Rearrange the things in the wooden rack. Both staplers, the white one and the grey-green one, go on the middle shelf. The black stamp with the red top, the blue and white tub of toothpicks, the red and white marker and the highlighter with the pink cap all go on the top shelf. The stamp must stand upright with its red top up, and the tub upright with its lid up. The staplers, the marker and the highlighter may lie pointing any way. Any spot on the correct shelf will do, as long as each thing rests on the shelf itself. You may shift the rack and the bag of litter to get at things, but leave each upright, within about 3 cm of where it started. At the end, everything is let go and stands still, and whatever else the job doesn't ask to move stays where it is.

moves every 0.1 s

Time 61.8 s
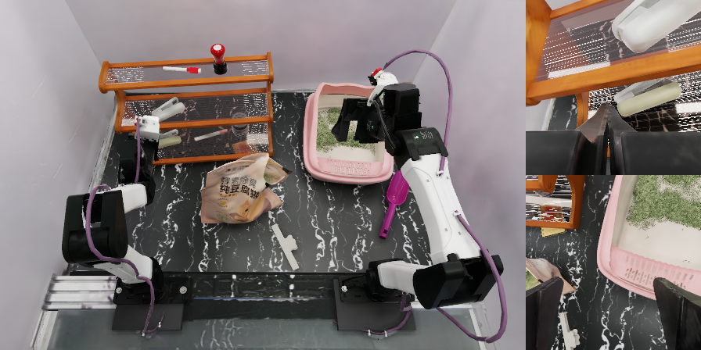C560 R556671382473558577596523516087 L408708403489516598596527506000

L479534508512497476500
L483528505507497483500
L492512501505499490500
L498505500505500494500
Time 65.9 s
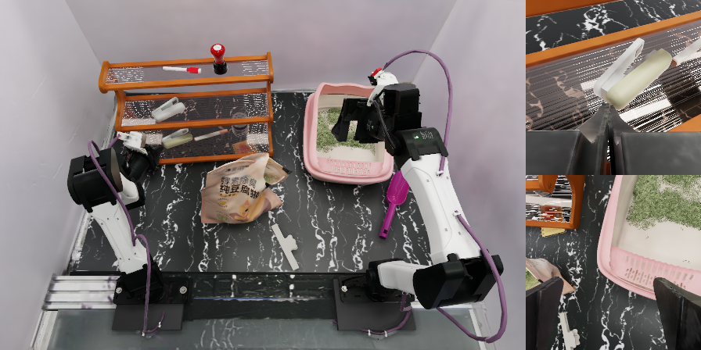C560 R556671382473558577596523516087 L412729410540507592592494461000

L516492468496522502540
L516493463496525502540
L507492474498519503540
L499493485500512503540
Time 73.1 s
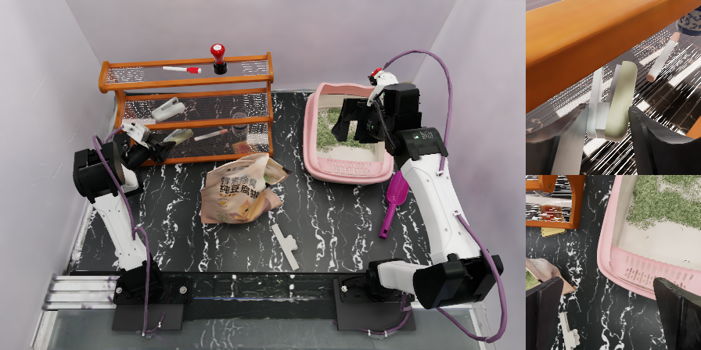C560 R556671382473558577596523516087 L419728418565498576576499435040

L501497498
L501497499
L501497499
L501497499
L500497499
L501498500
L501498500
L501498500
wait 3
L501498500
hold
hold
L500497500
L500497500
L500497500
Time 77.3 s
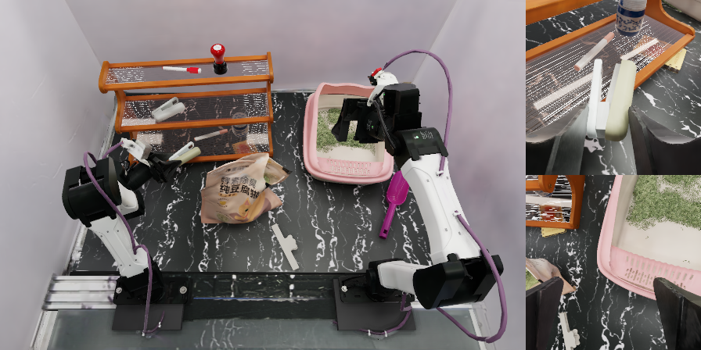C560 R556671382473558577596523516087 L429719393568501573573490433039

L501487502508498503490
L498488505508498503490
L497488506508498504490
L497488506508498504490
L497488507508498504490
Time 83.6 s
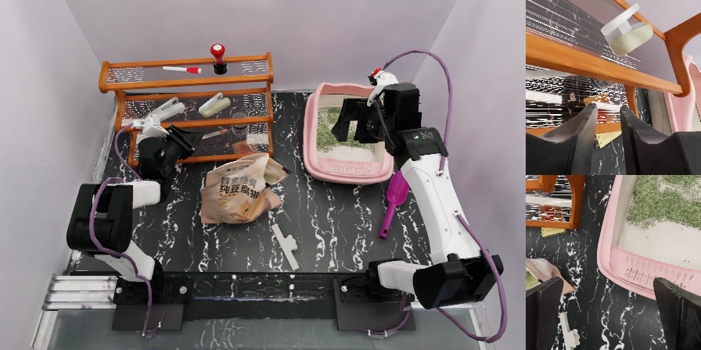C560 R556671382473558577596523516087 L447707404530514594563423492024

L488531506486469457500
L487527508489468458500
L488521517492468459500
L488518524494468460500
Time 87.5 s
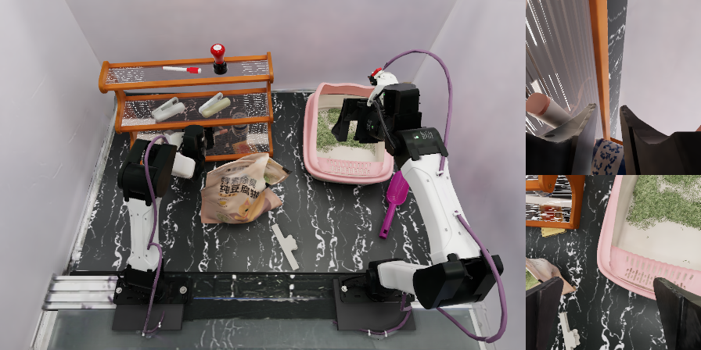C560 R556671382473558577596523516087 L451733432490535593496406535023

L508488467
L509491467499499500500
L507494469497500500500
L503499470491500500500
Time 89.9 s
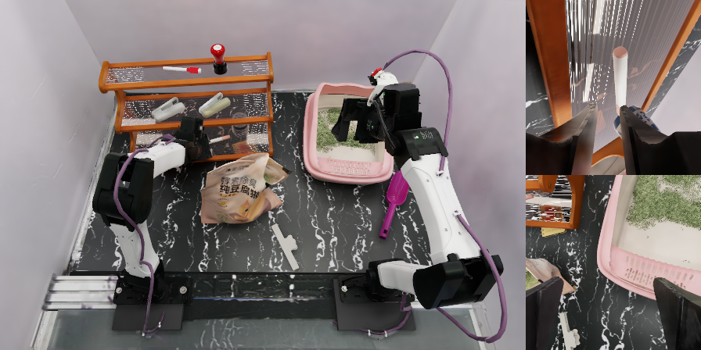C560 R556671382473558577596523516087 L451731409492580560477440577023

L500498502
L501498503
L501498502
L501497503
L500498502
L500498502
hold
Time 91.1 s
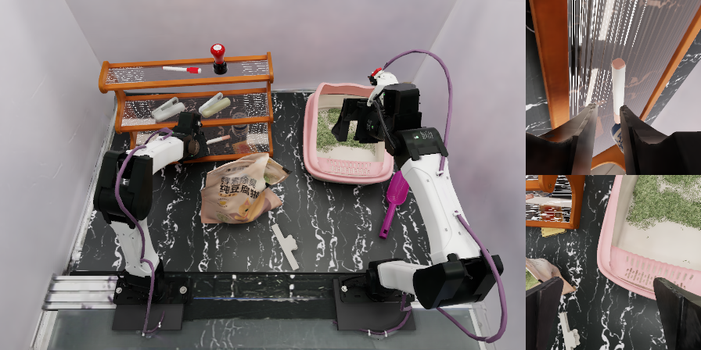C560 R556671382473558577596523516087 L449731409489583554474445579023

L490515504488497501500
L494512509491498501500
L496509513496499500500
L497507516500499500500
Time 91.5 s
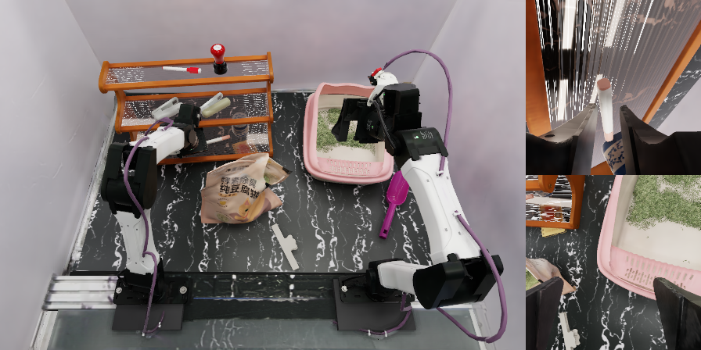C560 R556671382473558577596523516087 L446734415487587548472450582023

L497510506499500500493
L498511500498500500493
L499508497498500500492
L499509495
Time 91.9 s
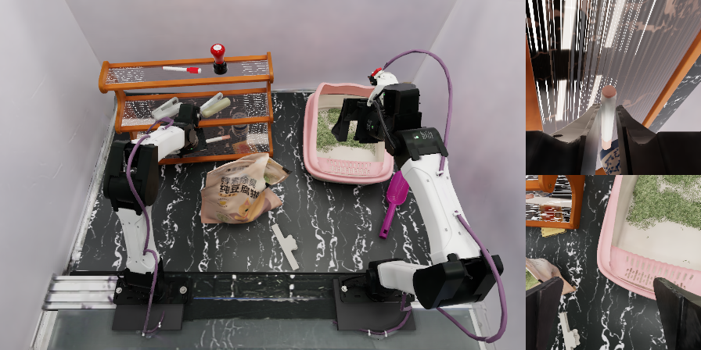C560 R556671382473558577596523516087 L446736416487587548471451582016

L499507495497500500495
L499506495497500501500
L499508494497500501494
L498509494497500500495
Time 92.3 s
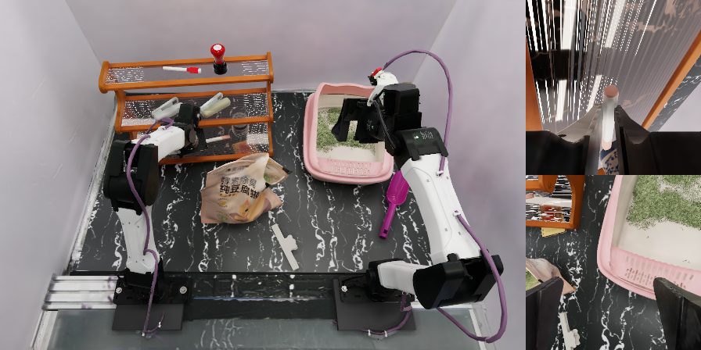C560 R556671382473558577596523516087 L446736416487587548471451582012

L498509494497500500495
L498508494
L498505493497500501490
L498502492497500501490
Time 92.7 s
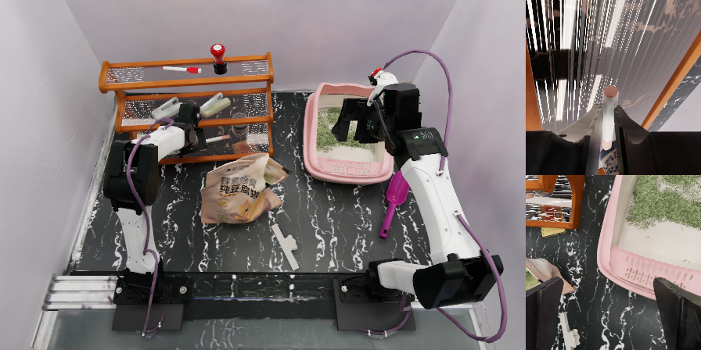C560 R556671382473558577596523516087 L446736416487587548471451582012

L499497491497500501490
L500493489497501501490
L500493489497501501490
L500494489497500501490
L500494489497500501490
L500494490497500501490
L500494490497501501490
L500494490497500501490
L500494491
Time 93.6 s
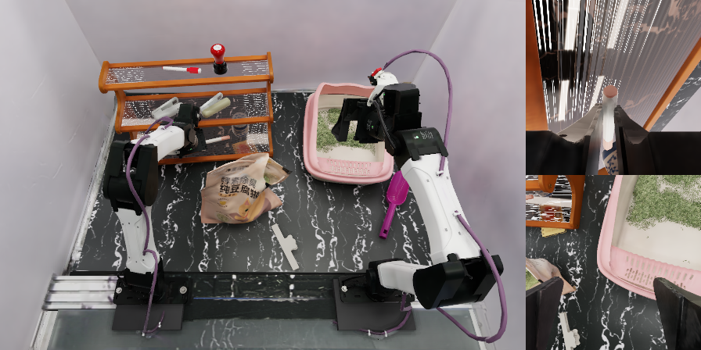C560 R556671382473558577596523516087 L445736414487588546471453583012

L500494494
L499494499
L499494503
L499495505503500500490
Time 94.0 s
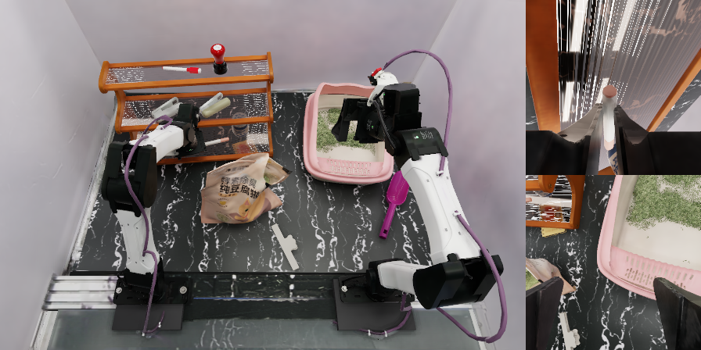C560 R556671382473558577596523516087 L445735412486589543472455585012

L500496505503500500490
L500497505
L500497504
L500498504
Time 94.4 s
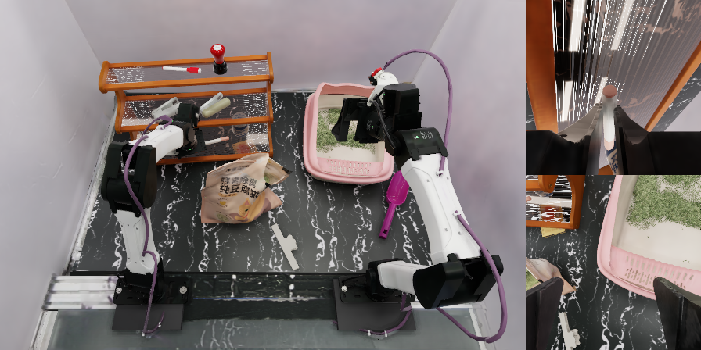C560 R556671382473558577596523516087 L445735413487589544472454584012

L500498503
hold
hold
hold
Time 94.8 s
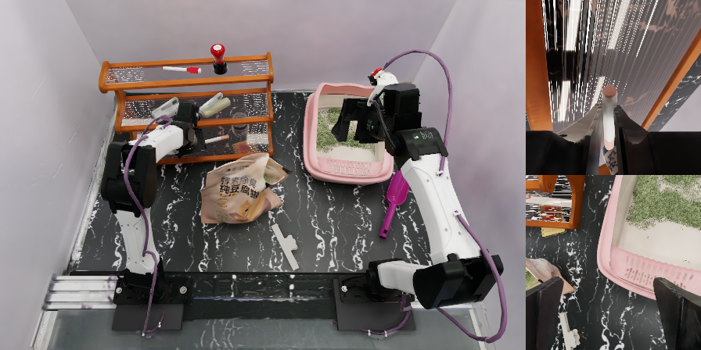C560 R556671382473558577596523516087 L445734414487588546471453583012

hold
L500501499
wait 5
L499497493503500501490
L499492487506499502490
L496487474506499503490
L496481468504500503490
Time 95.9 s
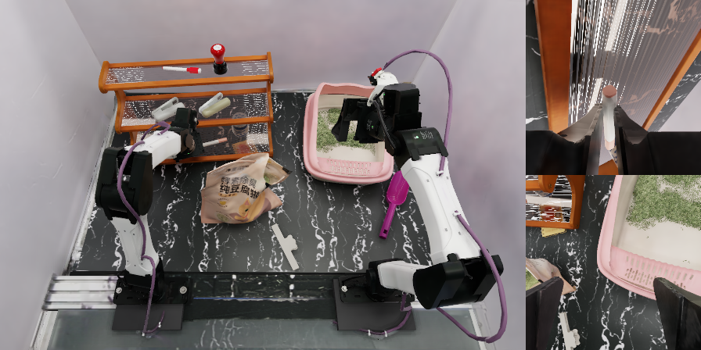C560 R556671382473558577596523516087 L444733409485587548472450582012

L491472460501503502490
L485467453498506502490
L479454456498516504490
L477443463498526506490
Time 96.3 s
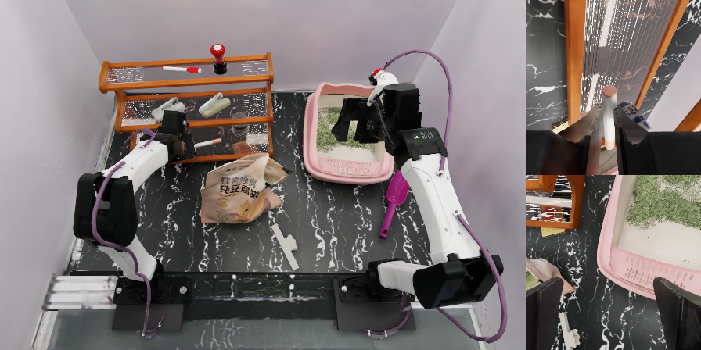C560 R556671382473558577596523516087 L439716398486582555477443579012

L472438479500525505490
L472438490501522503490
L474443504501517500490
L475450510500514498490
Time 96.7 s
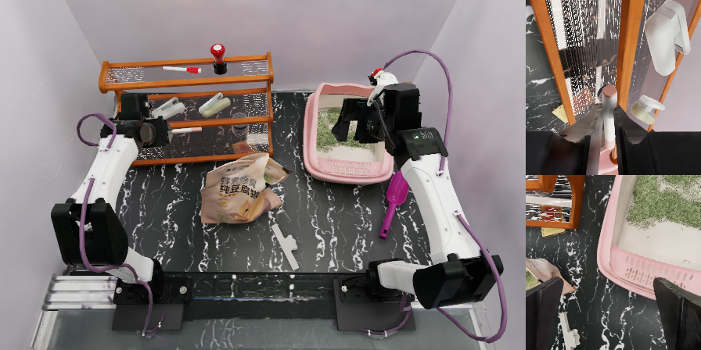C560 R556671382473558577596523516087 L428696396490578561489438578012

L475450514500512497490
L475451517500511497490
L473454522500510497490
L471456526500508497490
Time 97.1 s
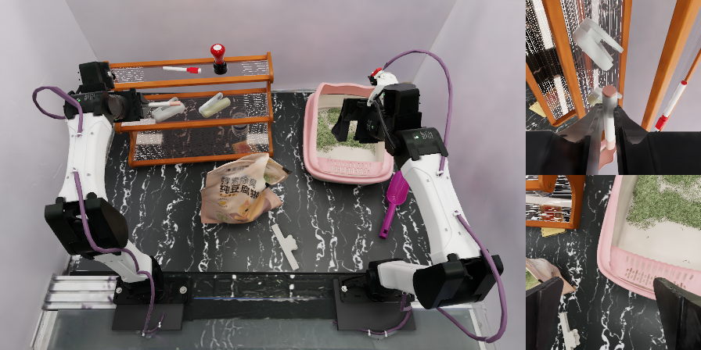C560 R556671382473558577596523516087 L415672403492572569492431572012

L469465539501507497490
L468476549501505498490
L471496554501505499490
L474512554501505499490
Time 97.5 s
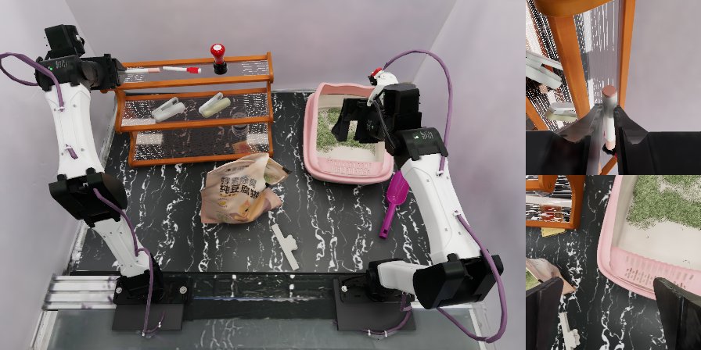C560 R556671382473558577596523516087 L403659419491566574493425566012

L484517537502505500490
L490512524505504501490
L499516509502504500490
L504519503500504499490
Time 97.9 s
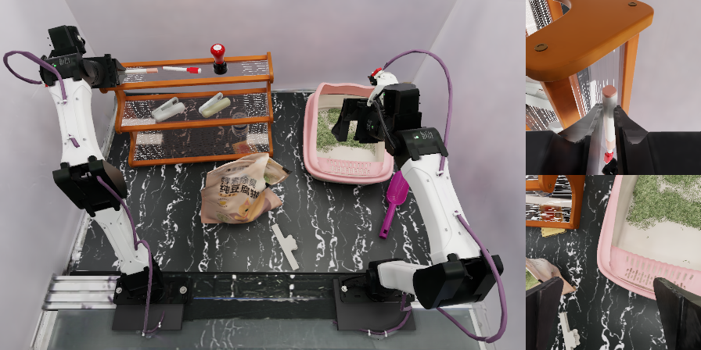C560 R556671382473558577596523516087 L400667425492569572493427568012

L505509501501504499514
L504500503503504500511
L503494505504504500510
L504498504503504500500
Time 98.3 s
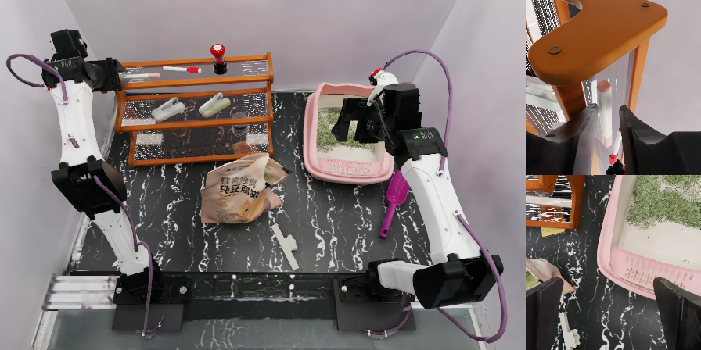C560 R556671382473558577596523516087 L400668424492569572493427568022

L504499504502504500500
L504499504502504499500
L503498504502504499500
L502499503502503500500
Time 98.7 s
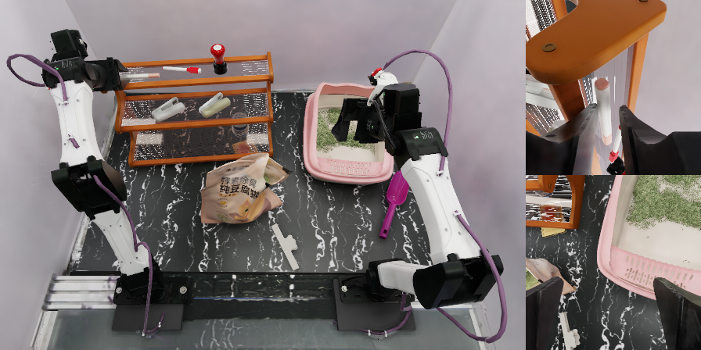C560 R556671382473558577596523516087 L401668424494568573494427568022

L501500503
L499501502
L499502501
L499503500
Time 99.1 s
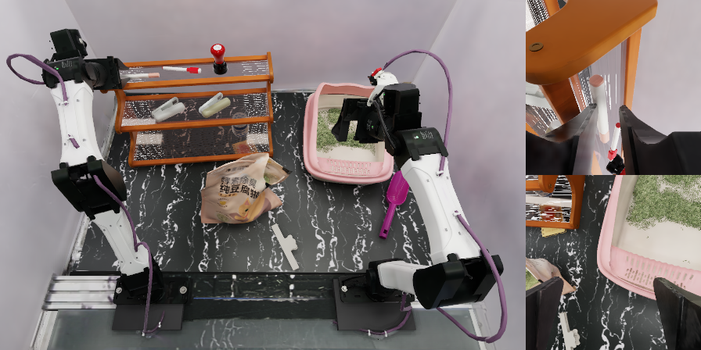C560 R556671382473558577596523516087 L401667425495566575496425566022

L499504500
L499504500
L499504500
L499503500
L499502500
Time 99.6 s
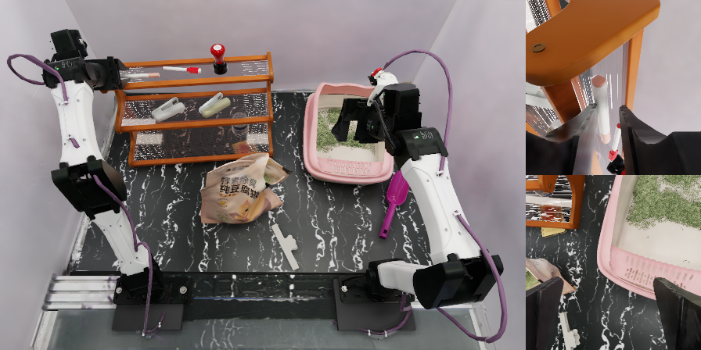C560 R556671382473558577596523516087 L401667425495567574496426567022

L499502500
L499502500
L500501496496500499540
L500499492494501498540
L511477487502506503540
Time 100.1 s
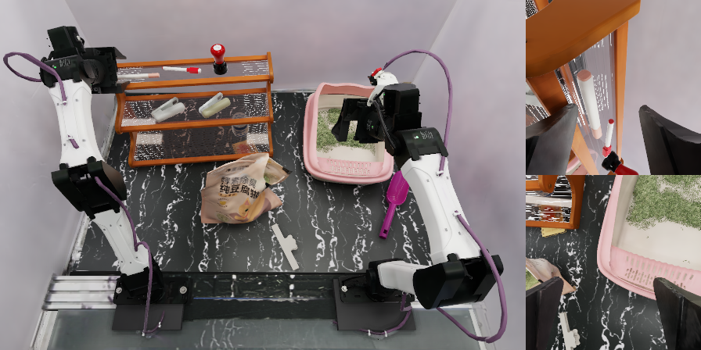C560 R556671382473558577596523516087 L401663425495565576496424565062

L522469481507511507523
L532469479517518515517
L540465474526523521508
L550482471532527527500
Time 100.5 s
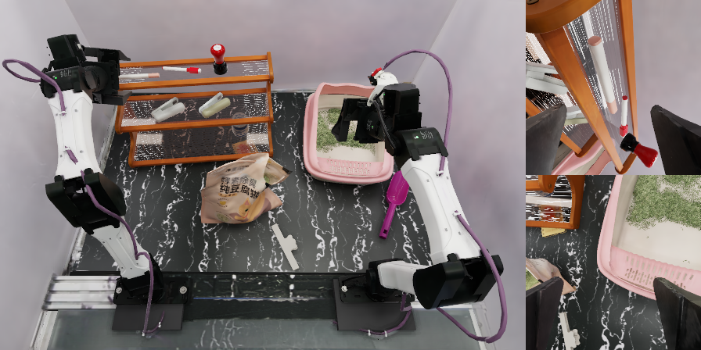C560 R556671382473558577596523516087 L407662417499559581512420558081

L556492475537530530500
L558509479537529530500
L558517483536527530500
L557520488536523529500
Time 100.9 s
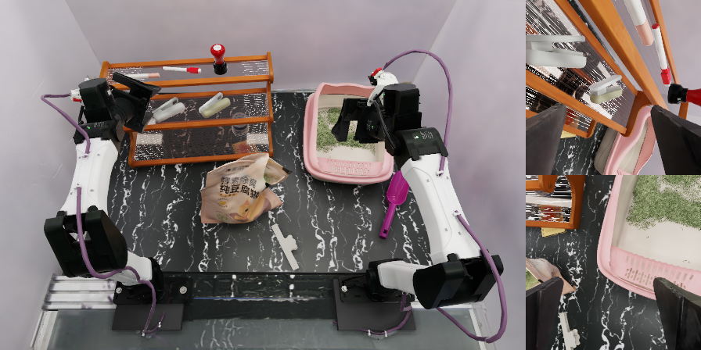C560 R556671382473558577596523516087 L424675406511540591544416532081

L556519488536521528500
L555519489537520527500
L553519489538519527500
L553526491537519527500
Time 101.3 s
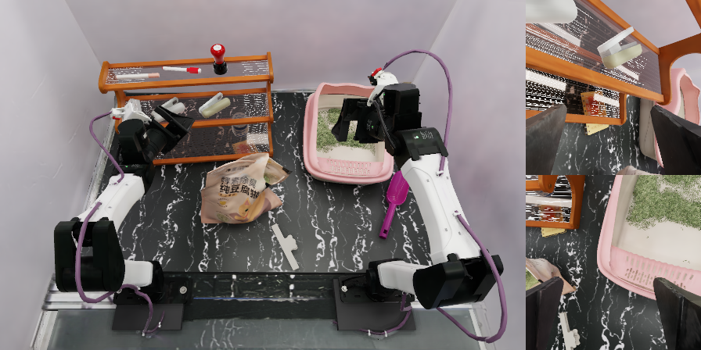C560 R556671382473558577596523516087 L442692399527523593566425500081

L555532491536519526500
L556536499536520528500
L557539503535521529500
L548527515537521530500
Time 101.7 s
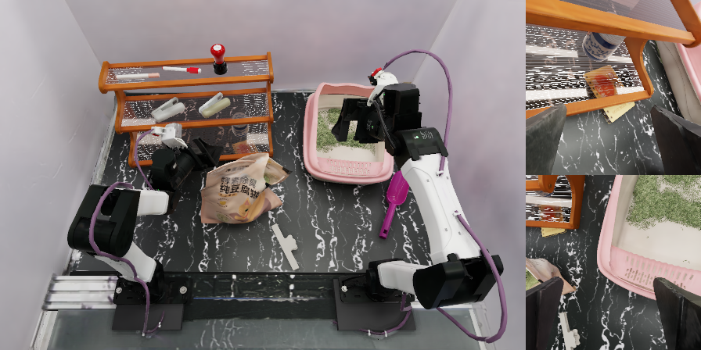C560 R556671382473558577596523516087 L459713396544514589579447469081

L540515524540521530500
L524507531538515526500
L514502538535509522500
L511503542525502513500
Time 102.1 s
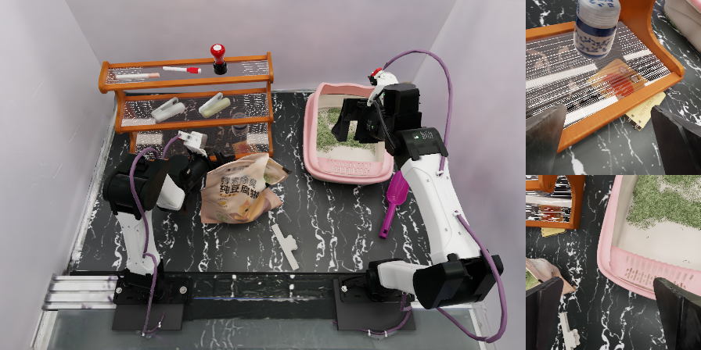C560 R556671382473558577596523516087 L465725403554506584583478449081

L512509543515498505500
L512504537509499500500
L511500529506500498500
L508494517504500498500
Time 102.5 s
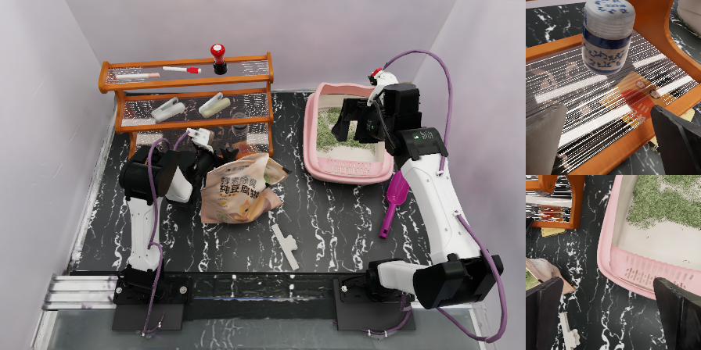C560 R556671382473558577596523516087 L468729412554502584584484447081

L506492511504500498500
L505495508503500499500
L505496506
L505496506
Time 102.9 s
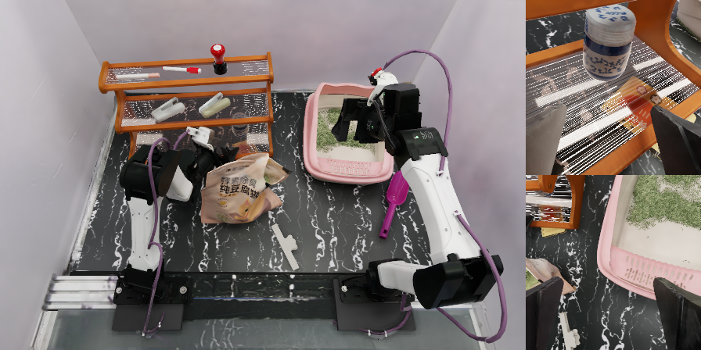C560 R556671382473558577596523516087 L468728413554501584583484447081

L505496506
L505496506
L504498503
L502499501
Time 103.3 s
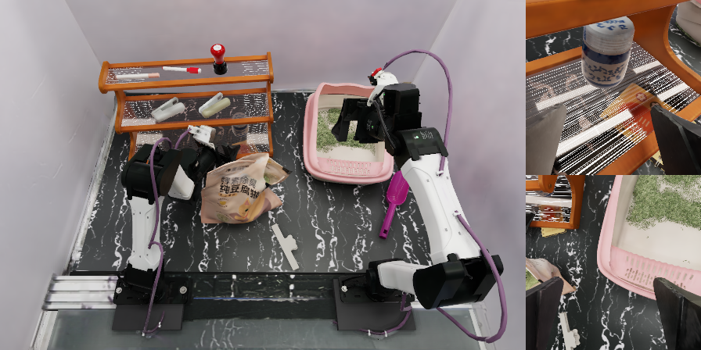C560 R556671382473558577596523516087 L469727415554499584583485447081

hold
hold
hold
L499507508500498502500
L498514516500496505500
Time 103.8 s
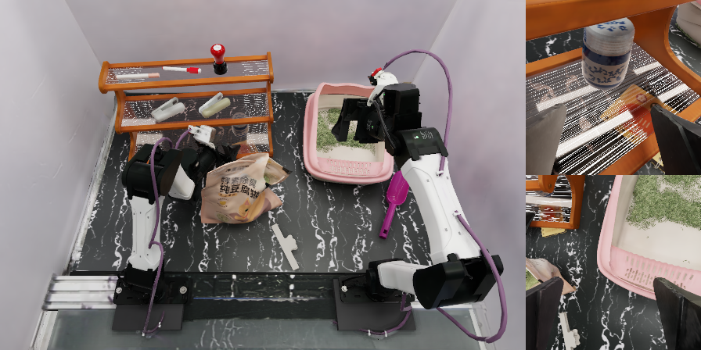C560 R556671382473558577596523516087 L469727416553498585584485447081

L502511526502493506500
L505507530504492506500
L511500527508492506500
L514496522511493506500
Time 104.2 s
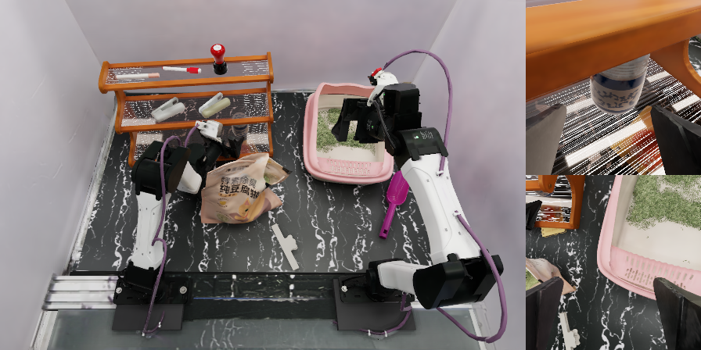C560 R556671382473558577596523516087 L472728424548494587587492452081

L513502515507495506500
L512505511505497505500
L507501511503499503500
L504499513502500502500
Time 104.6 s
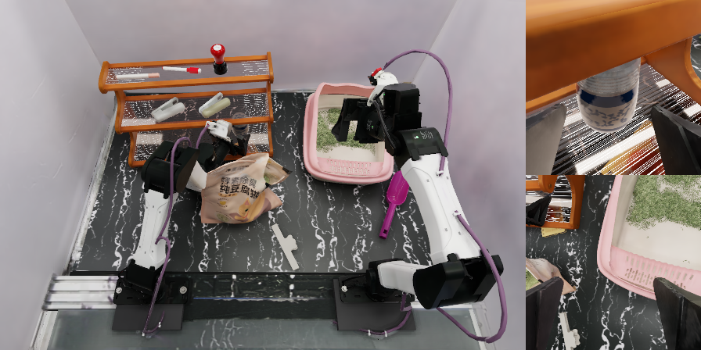C560 R556671382473558577596523516087 L477728427547491588588497453081

L502499509501500501493
L500502505500500502493
L499506501498500502486
L499508500498500502486
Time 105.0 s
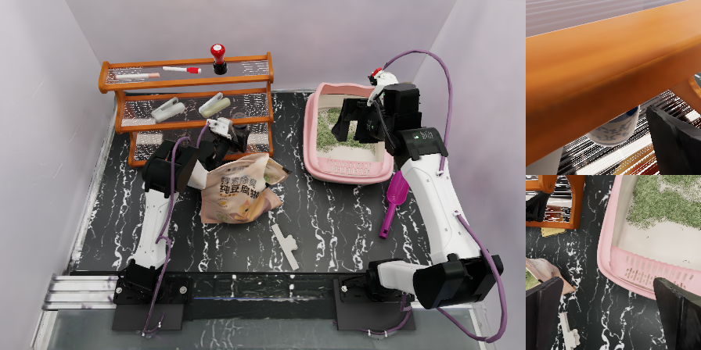C560 R556671382473558577596523516087 L477727429547488588588498453069

L499507500498500502486
L499507500498500502486
L499506500498500502486
L499505500498500502486
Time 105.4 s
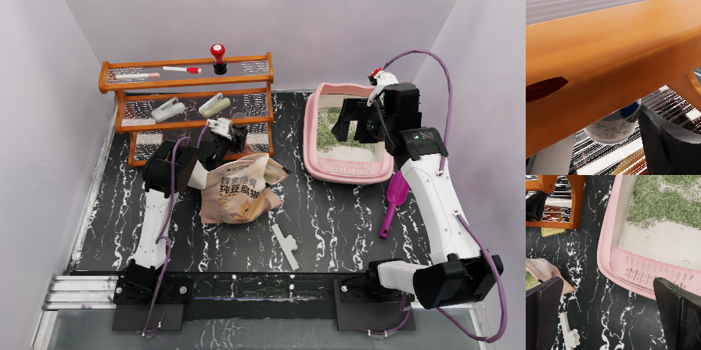C560 R556671382473558577596523516087 L477727429547489588588499453056

L499505500498500501486
L499505500498500501493
L499505500498500501493
L500505500498500501493
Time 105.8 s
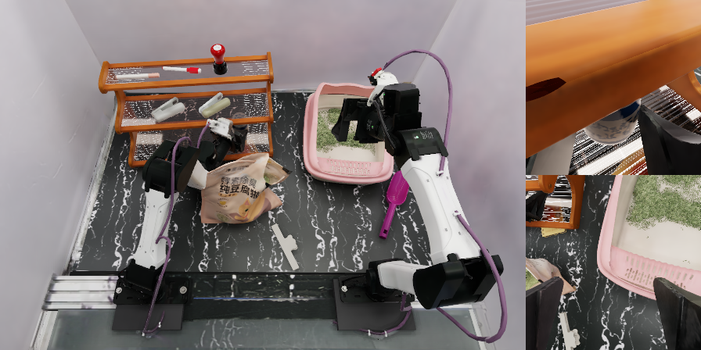C560 R556671382473558577596523516087 L477727429547489588588499453056

L500505500
L500505500
L499505500
L500505500
L500505499
L500504499
L500504499
L500504499
L499504499
L499504499
L499504499
L500504499
L499499499
L497494498500500500490
L497494498
L498494498
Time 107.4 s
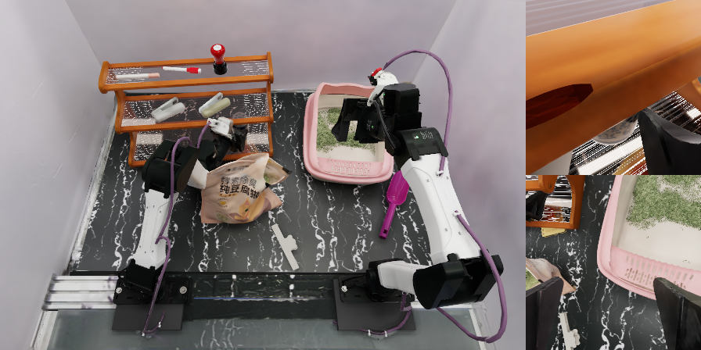C560 R556671382473558577596523516087 L477727429547490588588499453056

L499494497
L499494497
L499494497
L499494497
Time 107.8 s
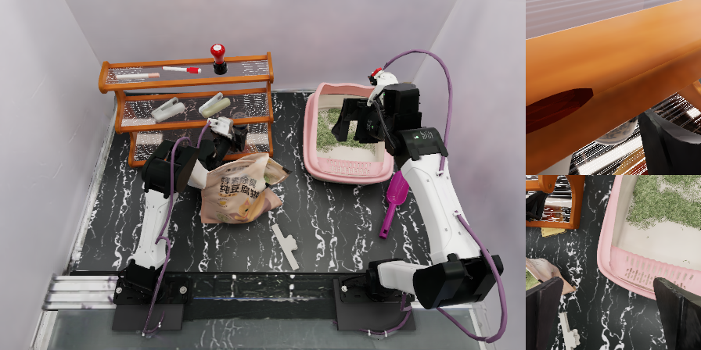C560 R556671382473558577596523516087 L477727429547490588588499453056

L499495497
L499495498
L500495499
L500495500
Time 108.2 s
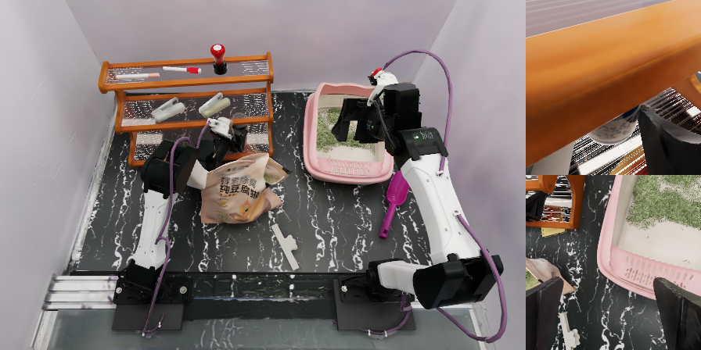C560 R556671382473558577596523516087 L477727429547491588588499453056

L500495500
L500495500
L500495500
L500495500
L500495501
L500495501
L500495501
L500494501
L500492501
L500492501
L500492501
L500492501
L500492501
L500492501
L500493501
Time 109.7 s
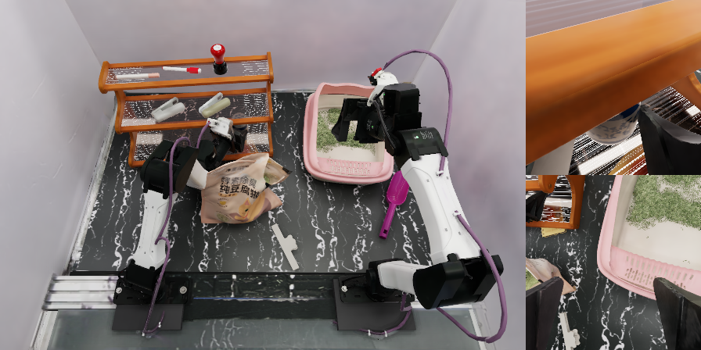C560 R556671382473558577596523516087 L477727429547491588588499453056

L500493501
L500493501
L500493501
L501493501
L500493501
L501494501
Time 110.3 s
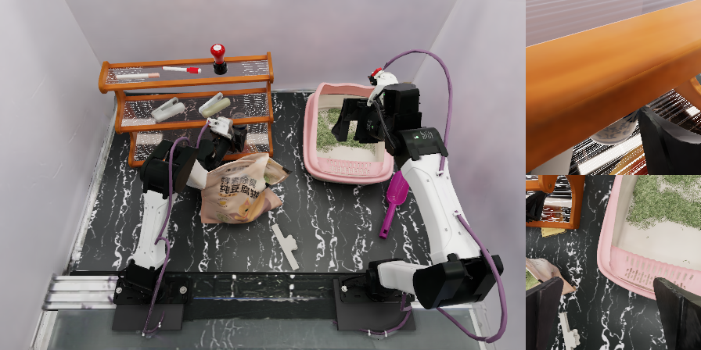C560 R556671382473558577596523516087 L477727429547491588588499453056

L501495500
L500496501
L500496500
L500496500
L500496500
L500496500
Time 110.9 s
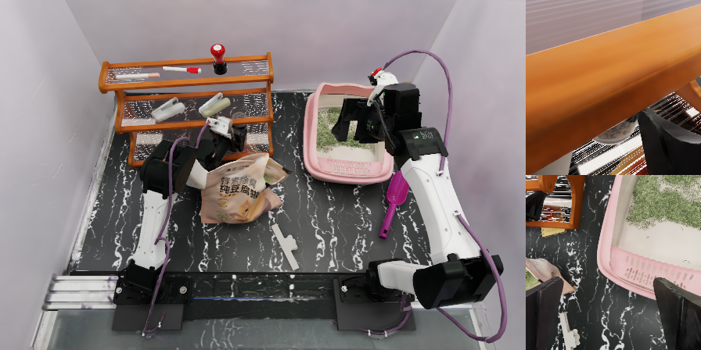C560 R556671382473558577596523516087 L477726429547490588588499453056

L500497500
L500498501
hold
hold
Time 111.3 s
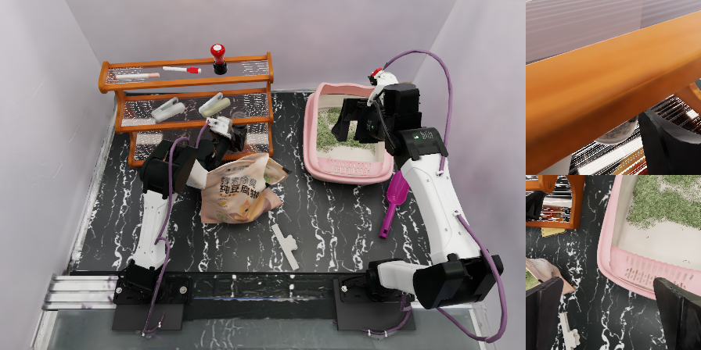C560 R556671382473558577596523516087 L477726429547489588588499453056

hold
L499499495499503496490
L498497489497506492490
L495498484495508491490
L494500481493508491490
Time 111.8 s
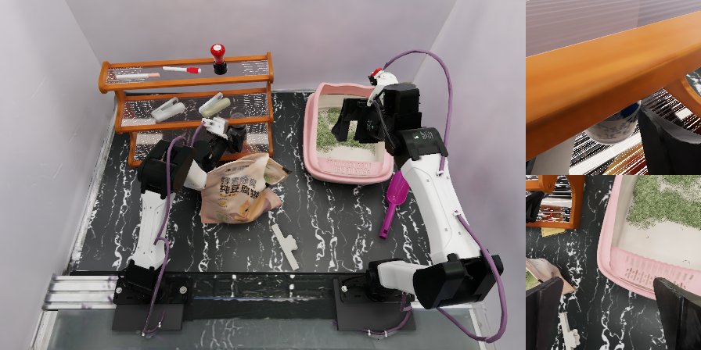C560 R556671382473558577596523516087 L476725426549489586586493450056

L494500480493508491490
L495501479492508492490
L495502478493508494490
L493500477494507496490
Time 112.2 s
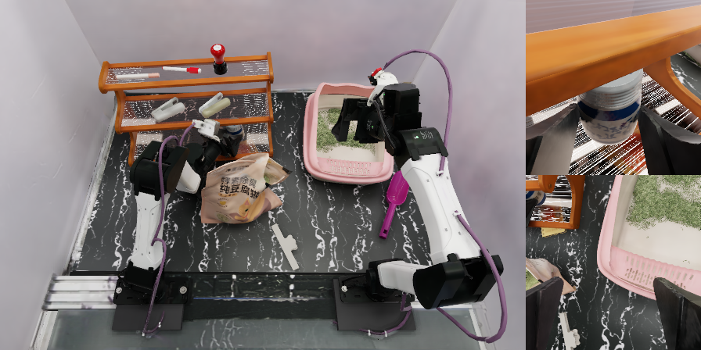C560 R556671382473558577596523516087 L473725421553492584582483446056

L493498477496506498490
L493497476497506499490
L493496474498505501490
L493497473498505502490
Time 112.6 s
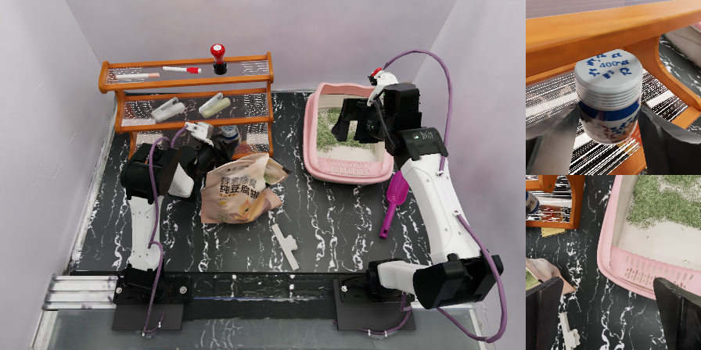C560 R556671382473558577596523516087 L469724415556495582580479444056

L492494474498504502490
L493492477499502502490
L495496485
L498503491
